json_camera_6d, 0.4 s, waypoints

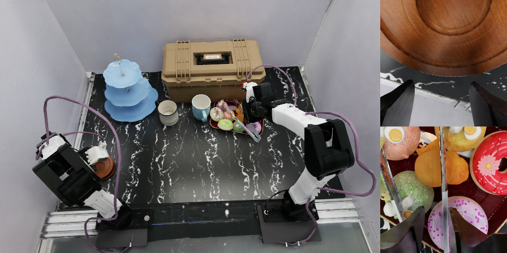R 254 -40 1025, -20 -5 98, 93 -33 17, 23. L -439 186 948, 14 43 89, 44 78 -45, 52. Camera 934, -2 -52 -86
{"right": {"position": [0.254, -0.040, 1.025], "rotation": [-0.315, -0.942, -0.112, 0.928, -0.331, 0.172], "gripper": 0.023}, "left": {"position": [-0.439, 0.186, 0.948], "rotation": [0.886, -0.456, 0.086, 0.443, 0.778, -0.446], "gripper": 0.052}}

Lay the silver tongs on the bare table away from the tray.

{"right": {"position": [0.260, -0.029, 1.033], "rotation": [-0.326, -0.942, -0.085, 0.924, -0.336, 0.180], "gripper": 0.023}, "left": {"position": [-0.439, 0.195, 0.949], "rotation": [0.893, -0.436, 0.110, 0.434, 0.770, -0.467], "gripper": 0.050}}
